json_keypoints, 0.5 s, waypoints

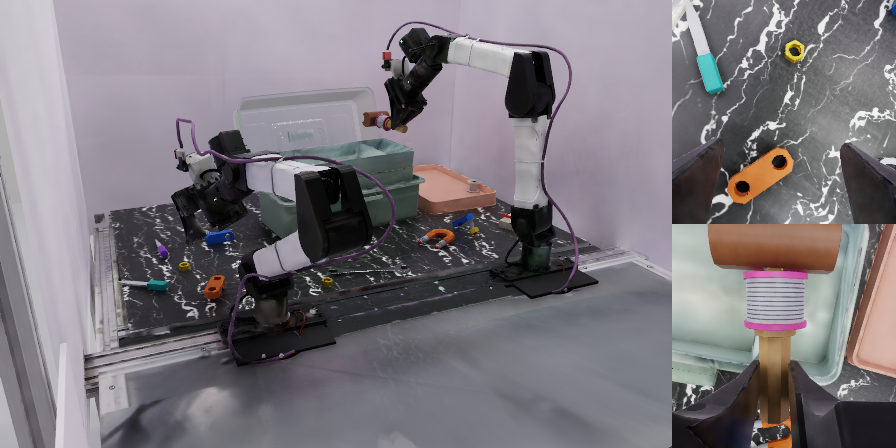R 419 -168 269, 66 22 -72, 27 -96 -5, 20. L 210 384 127, 72 39 -58, 53 -85 8, 81. Camera -919 553 583, 86 -35 -37, -38 -93 0
{"right": {"points": [340.1, -195.0, 355.6, 414.0, -149.3, 270.4, 424.7, -187.3, 268.5]}, "left": {"points": [123.7, 337.1, 196.5, 236.3, 341.0, 131.2, 183.2, 426.6, 122.9]}}

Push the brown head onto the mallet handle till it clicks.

{"right": {"points": [373.2, -182.6, 337.1, 446.7, -167.6, 242.9, 448.6, -187.5, 243.4]}, "left": {"points": [142.2, 368.4, 187.4, 243.6, 412.6, 118.8, 166.1, 476.8, 119.4]}}
